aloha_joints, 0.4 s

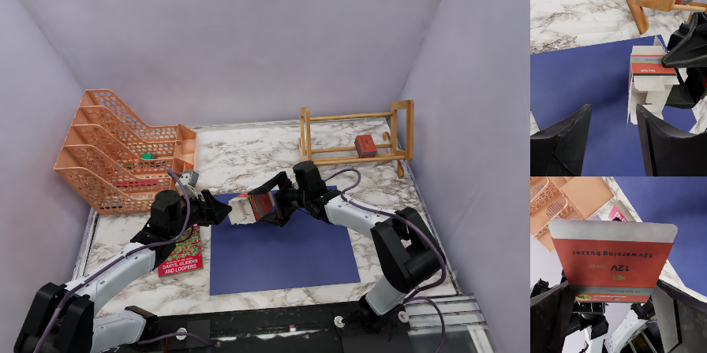R joints 26 93 51 2 -32 91, 317 -17 137, 35 76 -54, -59 -27 -76, 83. L joints -26 72 33 18 16 -31, 311 94 148, 69 -63 -35, -38 -73 56, 50. Camera -127 -18 934, 56 -2 -83, -7 -100 -2
[-0.449, 1.252, 0.572, 0.319, 0.284, -0.542, 0.57, 0.452, 1.627, 0.898, 0.040, -0.555, 1.581, 0.93]

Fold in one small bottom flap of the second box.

[-0.447, 1.405, 0.763, 0.270, 0.313, -0.532, 0.56, 0.448, 1.628, 0.903, 0.039, -0.539, 1.568, 0.79]
